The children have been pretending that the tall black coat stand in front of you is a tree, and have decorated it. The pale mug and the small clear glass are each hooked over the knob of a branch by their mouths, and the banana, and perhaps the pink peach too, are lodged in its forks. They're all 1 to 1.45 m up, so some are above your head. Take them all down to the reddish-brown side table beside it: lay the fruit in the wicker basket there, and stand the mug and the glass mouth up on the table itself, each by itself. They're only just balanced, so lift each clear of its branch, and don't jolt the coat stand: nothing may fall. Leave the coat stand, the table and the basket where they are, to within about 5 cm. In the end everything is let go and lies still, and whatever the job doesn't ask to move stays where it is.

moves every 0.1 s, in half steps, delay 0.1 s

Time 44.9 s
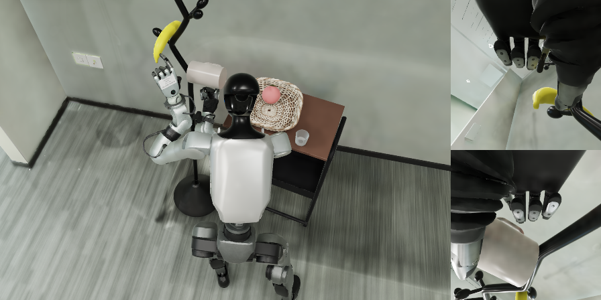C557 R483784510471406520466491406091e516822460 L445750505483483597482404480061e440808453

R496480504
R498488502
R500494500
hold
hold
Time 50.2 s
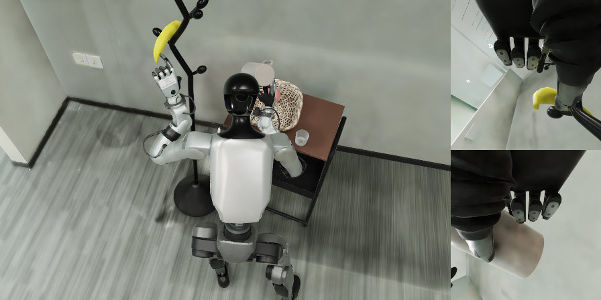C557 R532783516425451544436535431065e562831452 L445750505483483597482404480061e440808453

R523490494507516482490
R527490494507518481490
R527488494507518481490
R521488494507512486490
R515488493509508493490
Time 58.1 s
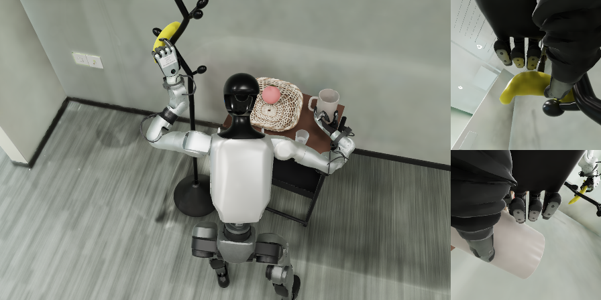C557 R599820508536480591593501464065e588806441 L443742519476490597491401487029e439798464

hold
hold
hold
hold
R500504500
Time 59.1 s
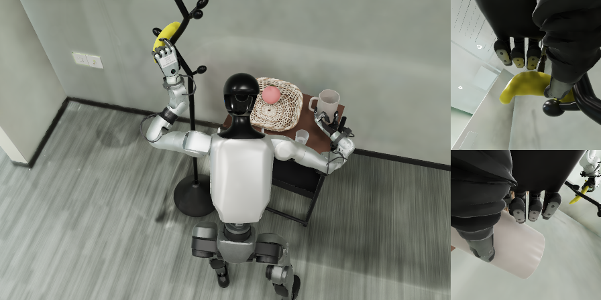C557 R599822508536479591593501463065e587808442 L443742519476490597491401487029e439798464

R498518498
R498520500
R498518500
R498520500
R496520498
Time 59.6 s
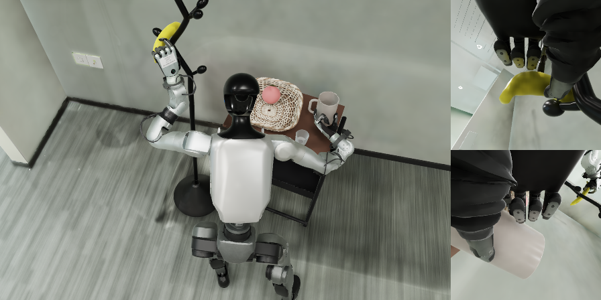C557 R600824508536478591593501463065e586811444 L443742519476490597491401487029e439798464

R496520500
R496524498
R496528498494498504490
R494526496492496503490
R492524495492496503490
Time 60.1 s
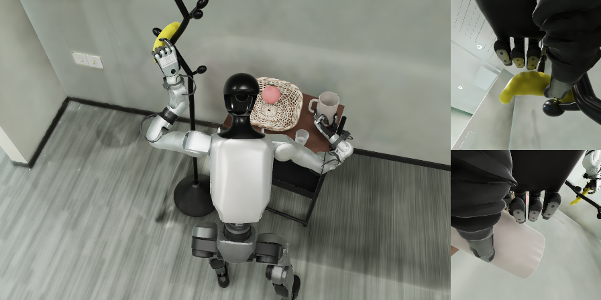C557 R600825509537475589592503462064e584814446 L443742519476490597491401487029e439798464

R500500500500500500490
hold
hold
R498504500
R496504500
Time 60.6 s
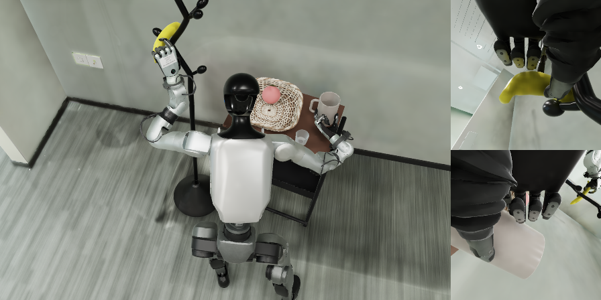C557 R601825508538475589592503461064e584814446 L443742519476490597491401487029e439797464

R496504500
R496504500498498500529 L500494500
R496504500498498500529 L500488500
R496504500498498500523 L498480500
R498504500498498500506 L496474498
R498504500 L494470496
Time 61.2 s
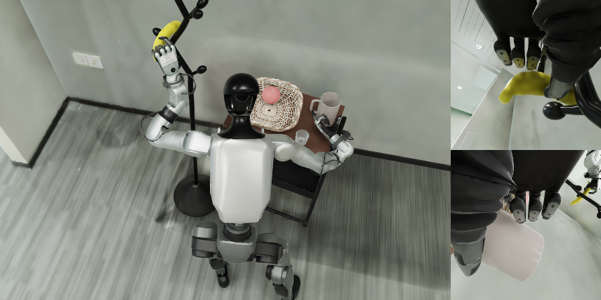C557 R600825508538474589592503461087e584814445 L444740520476490597491401488029e438796464

R500504500 L494470494
R499498492 L493470491
R497490482 L491472489
R496476472 L493482491
R496462468 L496490496
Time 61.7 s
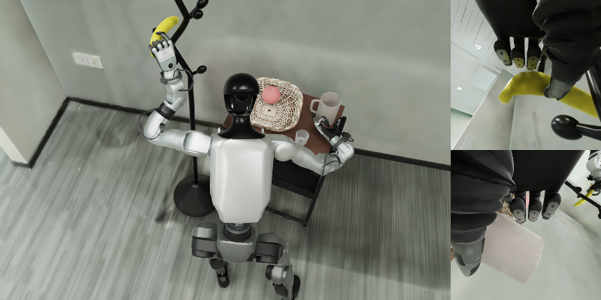C557 R600825506538477590592501461087e585812442 L442734518476490597492401488029e437792465

R495446460506500500500 L500496498
R497434456508502503500 L500496498
R498444472510502503500 L500496498
R501444480512502503500 L500496498
R506448478508502503500
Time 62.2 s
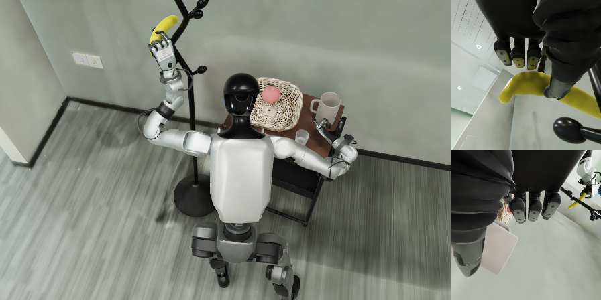C557 R599817497536477590593500463087e588801432 L442733518476490597491401488029e437792465

R506450474506504502500
R505454480508504503500e494480469
R507466486506504500500e494494475
R505474488
R505478490
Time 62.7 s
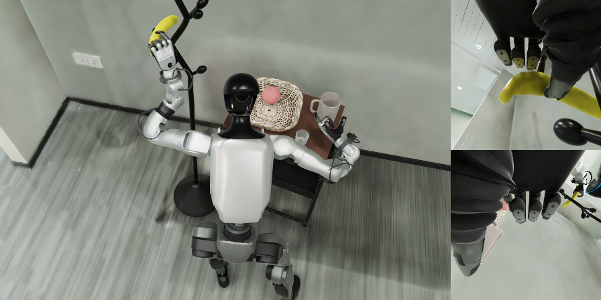C557 R599809493537475590593502463087e588796427 L442733518476490597491401487029e437792465

R507478490
R507480490
R509480489
R511478489504506502500
R511480491504506502500
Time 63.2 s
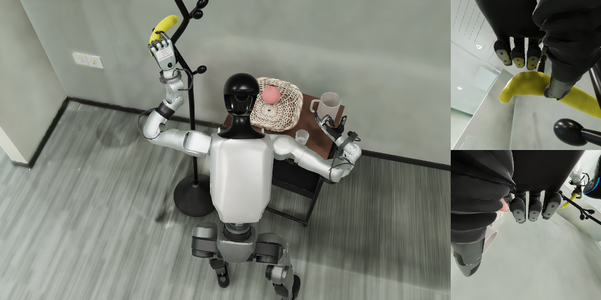C557 R598805492535476590593501464087e588793425 L442733518476490597491401487029e437792465

R509486493
R511490493
R511494493
R510494495
R510496495
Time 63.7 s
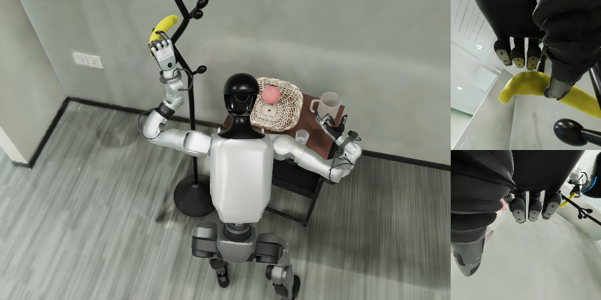C557 R598804492536475590593502463087e588792425 L442733518476490597491401487029e437792465

R510496495
R508496497
R504498496
hold
hold
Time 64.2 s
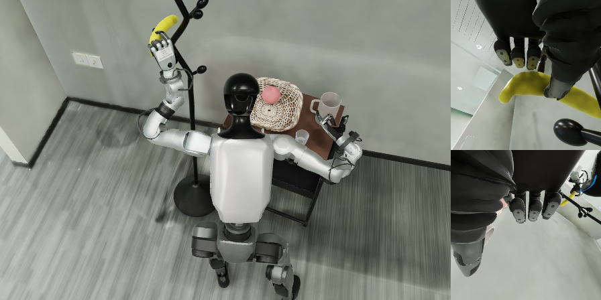C557 R599803491538475589592502462087e588792424 L442733518476490597491401487029e437792465

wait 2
L493500485510500497490
L488500471523500494490
L483502453531498490490
L484500443535498489490
L485502435539498489490
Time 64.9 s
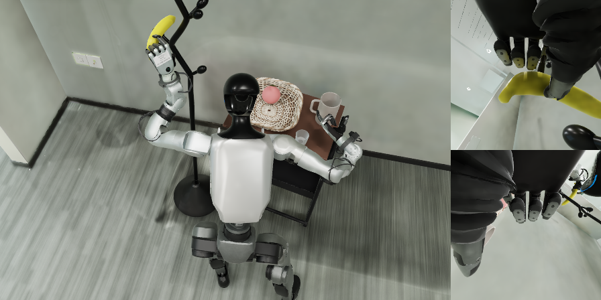C557 R599803491538475589592502461087e588792424 L440733513475479594487404475029e438795464

L487506429541498489490
L494514423543500489490
L500520418545502491490
L504516444531502494490
L516524451524504496490
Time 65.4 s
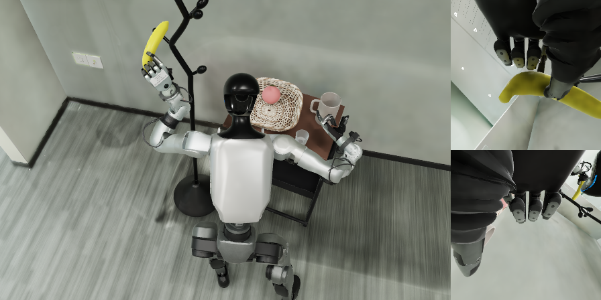C557 R599803491538475589592502461087e588792424 L437735497471454584479418447029e441803462

L530534448526508498490
L534540450524512500490
L548542472514518503490
L561548493504524506490e538550475
L570554503497526510490e542552469
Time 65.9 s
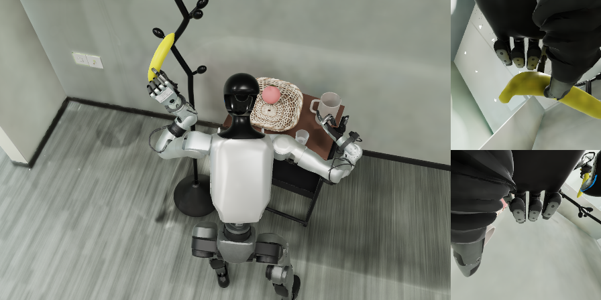C557 R599803491538475589592502461087e588792424 L443743488475441577475428436029e446811459

L552536504497520510490
L556532508493522510490
L559540514487526509490
L565546519483528509490
L567548515481530509490
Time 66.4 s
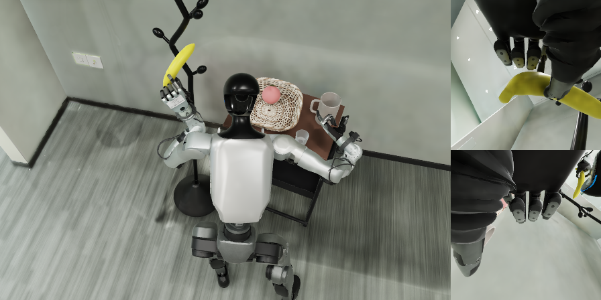C557 R599803491538475589592502461087e588792424 L455751490491444582470423444029e452818454

L569550515479532506490
L559544510482528505490
L560544508482530503490
L562550509478532502490
L550540508482526503490
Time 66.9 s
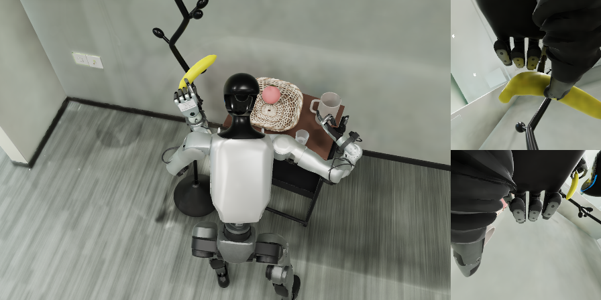C557 R599803491538475589592502461087e588792424 L468761494510456589466414461029e455821447

L547544512476526500490e519512463
L549554516470526498490e521512459
L537544511476522498490
L539544515474520498490
L541552521468522496490
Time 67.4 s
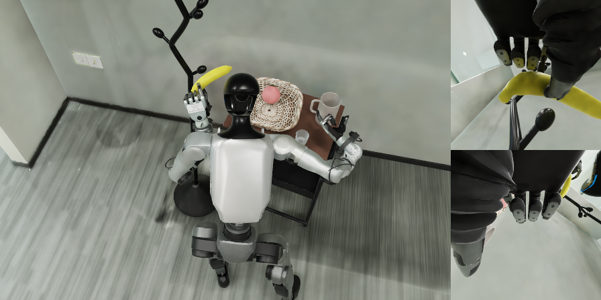C557 R599803491538475589592502461087e588792424 L477772498526472592462409483028e458823441

L533544518472518496490
L534546523472518496490
L540552529468518496490
L536546525472516496490
L542544523472518496490
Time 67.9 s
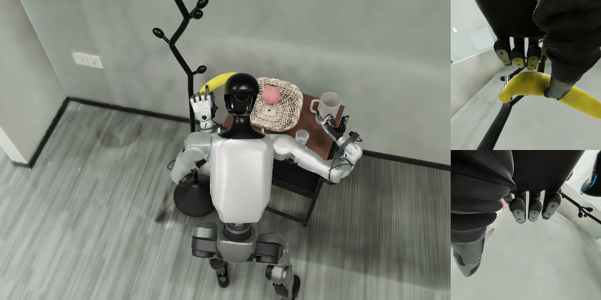C557 R599803491538475589592502461087e588792424 L484781503535491593461408505028e459824440

L550546526470520496490
L546540524474518496490
L550540524474520498490
L556544526470522498490
L553538522474520498490e524506506
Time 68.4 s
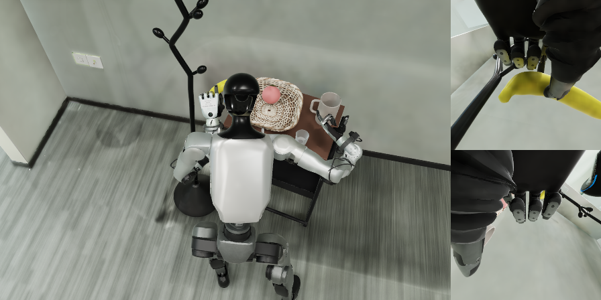C557 R599803491538475589592502461087e588792424 L493791510546508589463411527028e462825443

L557538520472520498490
L562538523472522500490
L555532518476520500490
L559534516474522500490
L567536517470522500490
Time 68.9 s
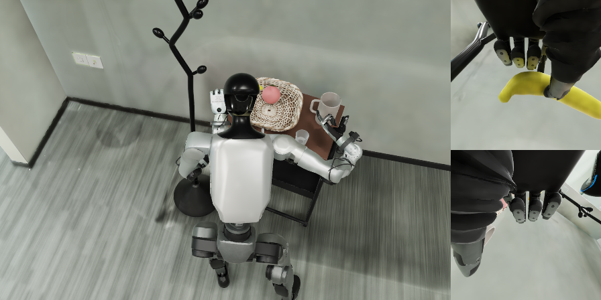C557 R599803491538475589592502461087e588792424 L503799517556526579470418549028e467825447

L561528513474520500490
L564532509474520502490
L570536509470524502490
L560526504476520500490
L564528503474522502490
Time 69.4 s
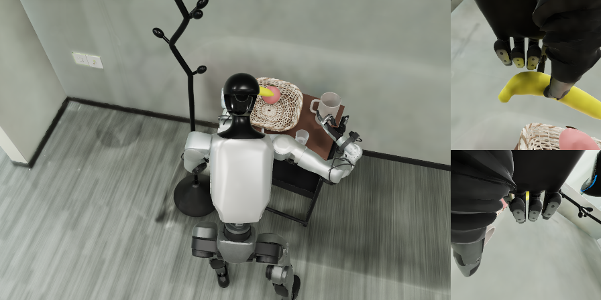C557 R599803491538475589592502461087e588792424 L515807521564542564479429568028e471825453

L568530503470522502490
L558522500476518502490
L548522496478516502490
L547520493478516502490
L551516494478518502490
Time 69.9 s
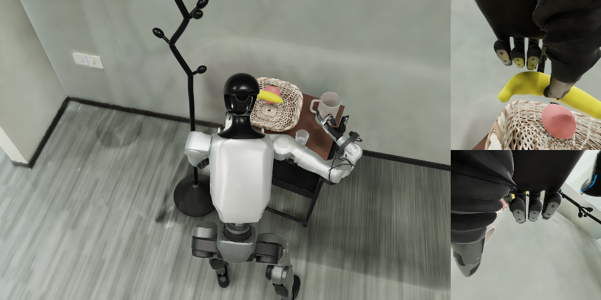C557 R599803491538475589592502461087e588792424 L525814524568556547490443582028e476824458

L541512493484514501490e526498504
L535510491486512501490e522498500
L533506488488510501490
L529502490492510501490
L529500488494510500490
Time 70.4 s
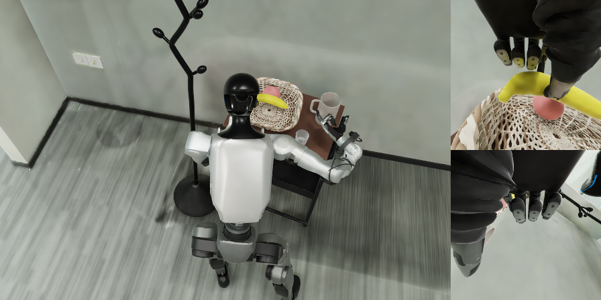C557 R599803491538475589592502461087e588792424 L531819524569563535497455589028e479822461

L529500488492510499490
L531500488490510499490
L531500488492510499490
L525498488496508498490
L521492488498508496490
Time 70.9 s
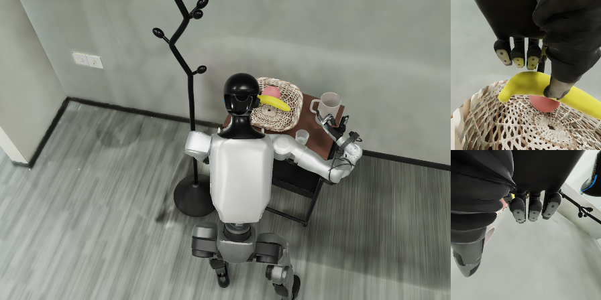C557 R599803491538475589592502461088e588792424 L533822524569567528501461592028e481822462

L519488487500506496490
L519488487500506496490
L517486487502506496490
L517486487502506496490
L515488489502506498490
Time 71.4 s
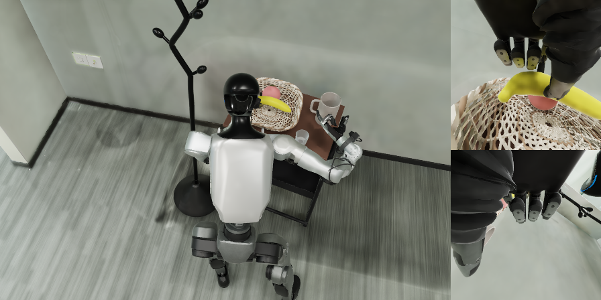C557 R599803491538475589592502461088e588792424 L534821524569567526502462593028e481821462

L509492493
L504494496
L502496498
hold
hold
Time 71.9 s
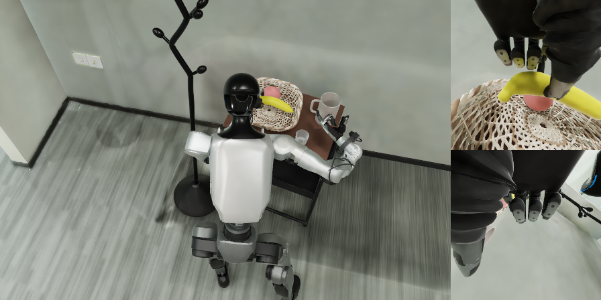C557 R599803491538475589592502461088e588792424 L536820523570567525503462592028e482821462

L500506498496498498490
L500512496492498497490
L498518496488498497490
L494522496486498497490
L494524494484498497490
L494522496484498497490
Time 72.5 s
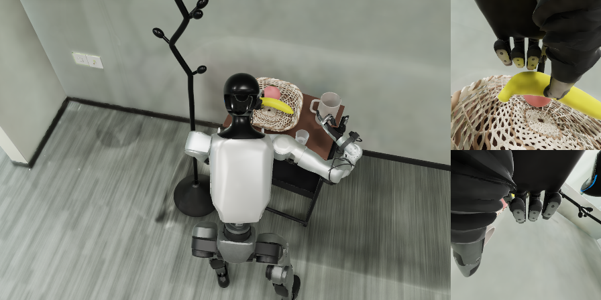C557 R599803491538475589592502461088e588792424 L536822521571566522502466594028e482822462

L496516496488498497490
L496516496488498497490
L496518496486498497490
L496520496486498497490
L496522494484498497490
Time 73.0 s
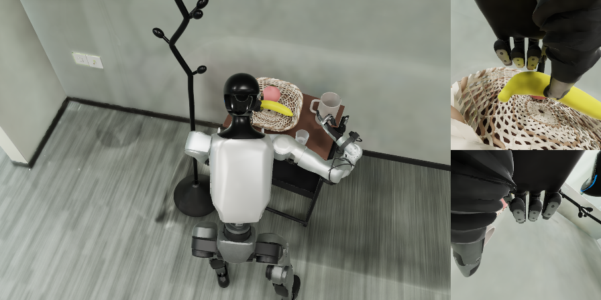C557 R599803491538475589592502461088e588792424 L535825520572567518501473596028e482822461

L496524494484498497490
L496524494484498497490
L496524496484498497490
L496524494484498497490
L496522496486498497490
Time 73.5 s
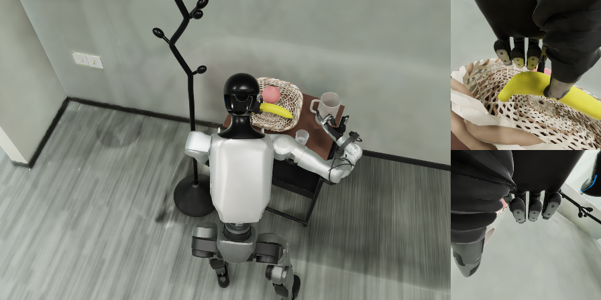C557 R599803491538475589592502461088e588792424 L535828519574566512500483599028e483822460

L496522494486498499490
L496522494486498499490
L496520494488498499490
L496518496490498499490
L496518496490498499490
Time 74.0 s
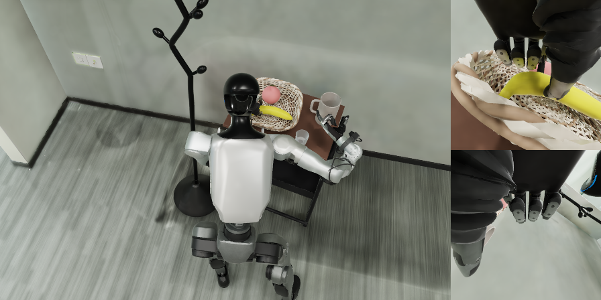C557 R599803491538475589592502461088e588792424 L535831518574566509499488599028e483823459

L496516496490500499490
L498514496492500499490
L498512496494500500490
L498512498
L498512498
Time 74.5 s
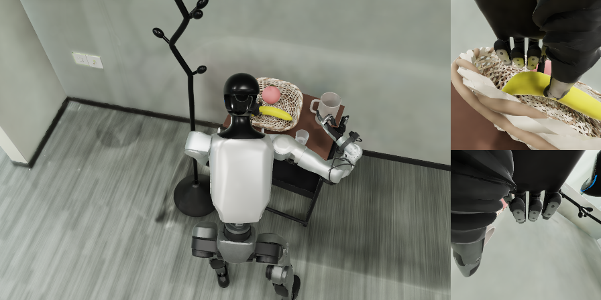C557 R599803491538475589592502461088e588792424 L535831518575566507499491600028e483823459

L498512496
L496510498
L498506498
L498504498
hold
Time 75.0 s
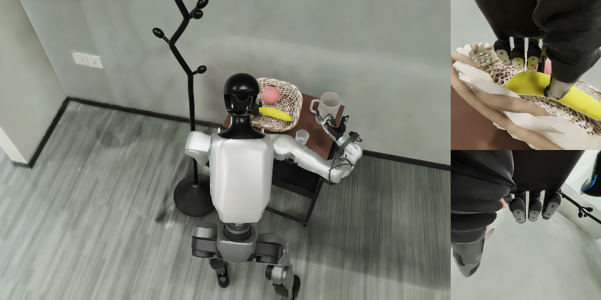C557 R599803491538475589592502461088e588792424 L535832518575566506498492600028e483823459

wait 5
L500500500500500500530
L500498500500500500530
L500498502500500500521
L502496502502500500505
L502496502
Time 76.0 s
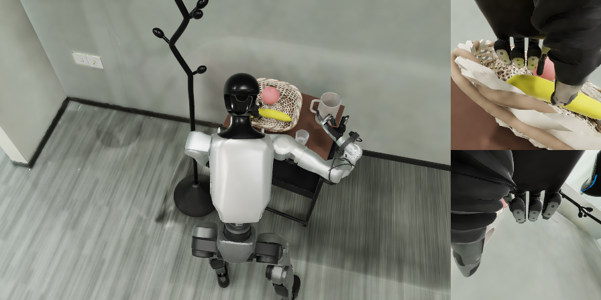C557 R599803491538475589592502461088e588792424 L534833517575566505498494600049e483823459

L502496502
L502496502
L502496502
hold
L502494500
L500488500
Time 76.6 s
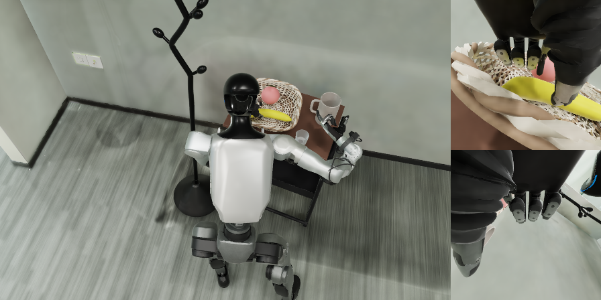C557 R599803491538475589592502461088e588792424 L534833518575566506498493600050e483823459

L500476500
L498464500
L494450500504500498500
L492440497508500497500
L486434497512500497500
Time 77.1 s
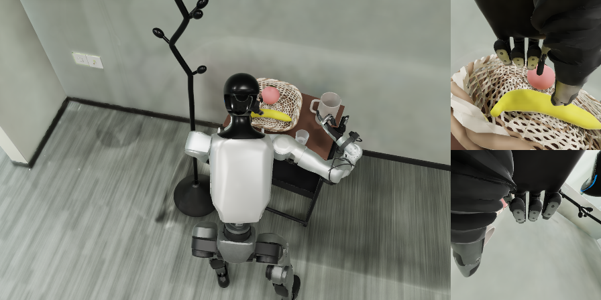C557 R599803491538475589592502461088e588792424 L534824518575566507499491600050e483821462

L482434495514498495500
L478440494516498495500
L478444494516498495500
L484466497510500497500
L492484497
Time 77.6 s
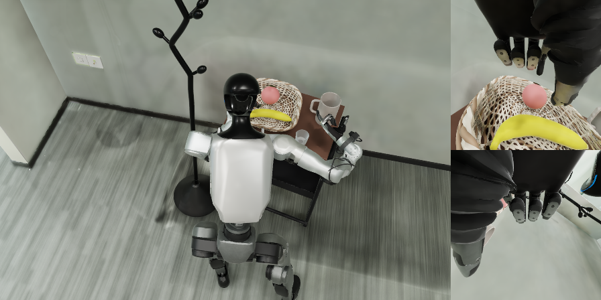C557 R599803491538475589592502461088e588792424 L531812517577562515498479598050e482820464

L496498500
hold
hold
hold
hold
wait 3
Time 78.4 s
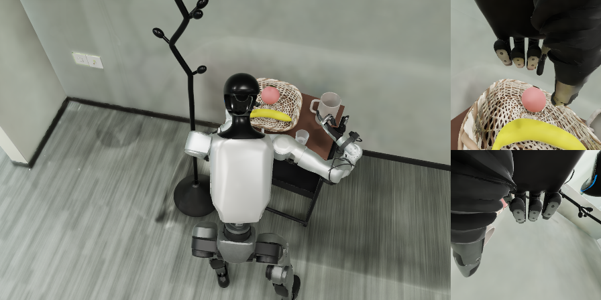C557 R599803491538475589592502461088e588792424 L530811517577562515498479598050e481820465

hold
hold
hold
hold
hold
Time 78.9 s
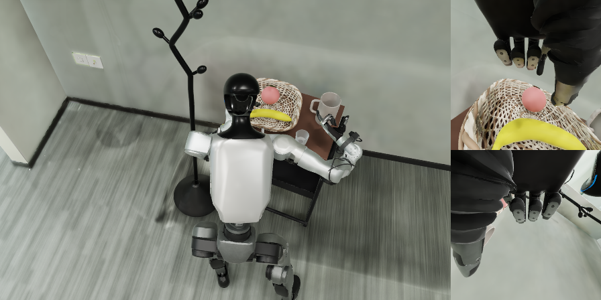C557 R599803491538475589592502461088e588792424 L530811517577562515498479598050e481820464

hold
